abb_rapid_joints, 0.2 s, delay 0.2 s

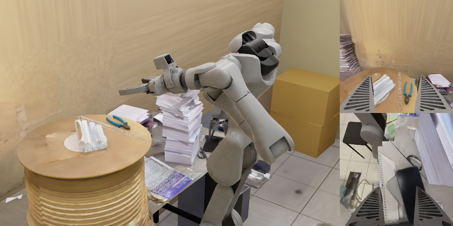R joints 12 -72 -153 -83 19 16 39, 318 -407 75, -10 26 -96, 99 15 -6, 88. L joints 139 8 -138 -167 -140 63 2, 272 337 638, 95 1 -33, 2 -100 2, 119. Camera -740 1489 1255, 53 -73 -43, -81 -59 0
T_ROB_R: MoveAbsJ [11.8,-72.1,-153.2,-82.9,19.0,16.4,38.9], vmax, fine, tool0;
T_ROB_R: g_MoveTo 88.2;
T_ROB_L: MoveAbsJ [139.2,8.1,-137.8,-167.4,-139.7,63.2,2.2], vmax, fine, tool0;
T_ROB_L: g_MoveTo 118.8;

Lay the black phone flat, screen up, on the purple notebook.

T_ROB_R: MoveAbsJ [-0.7,-59.0,-146.0,-54.4,19.5,36.7,40.4], vmax, fine, tool0;
T_ROB_R: g_MoveTo 89.9;
